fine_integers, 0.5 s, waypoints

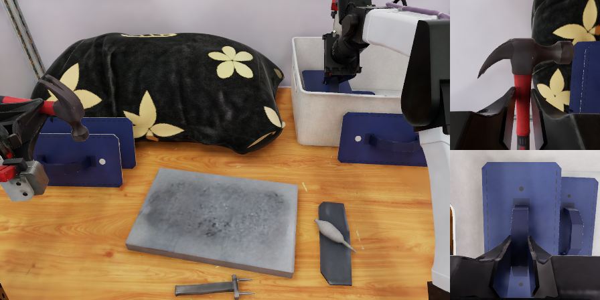R 608 -260 112, 71 -1 -70, -1 -100 0, 20. L 283 298 236, 75 -66 -1, -2 -1 -100, 22. Camera -155 -23 549, 75 4 -67, 3 -100 -2
60785,-25998,11212,28951,-158,12058,1975,28274,29783,23554,-7914,17252,-17273,2247

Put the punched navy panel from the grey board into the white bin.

61074,-26289,6611,29138,-653,11159,0,28280,29786,23574,-7885,17257,-17253,0
